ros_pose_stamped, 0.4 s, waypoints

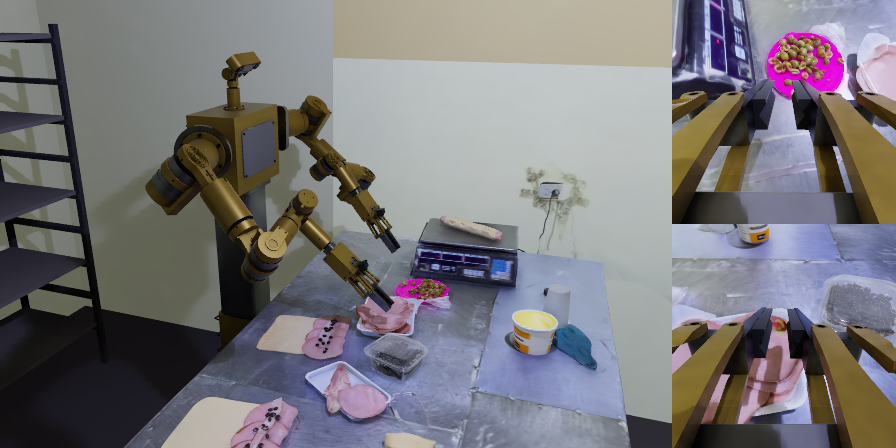R 551 -246 105, 77 -1 -64, -3 -100 -1, 16. L 473 135 127, 64 -10 -76, -14 -99 1, 18. Camera 932 -1743 914, -32 88 -34, 94 34 0
right_pose: {position: {x: 0.5508, y: -0.2463, z: 0.1053}, orientation: {x: 0.906, y: -0.013, z: 0.422, w: 0.002}}
right_gripper: {position: 0.0159}
left_pose: {position: {x: 0.4733, y: 0.1348, z: 0.1269}, orientation: {x: 0.936, y: -0.063, z: 0.345, w: 0.029}}
left_gripper: {position: 0.0182}

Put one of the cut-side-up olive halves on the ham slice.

right_pose: {position: {x: 0.5570, y: -0.4089, z: 0.0984}, orientation: {x: 0.883, y: -0.204, z: 0.411, w: 0.094}}
right_gripper: {position: 0.0135}
left_pose: {position: {x: 0.5115, y: 0.0878, z: 0.0754}, orientation: {x: 0.894, y: 0.000, z: 0.444, w: 0.054}}
left_gripper: {position: 0.0190}
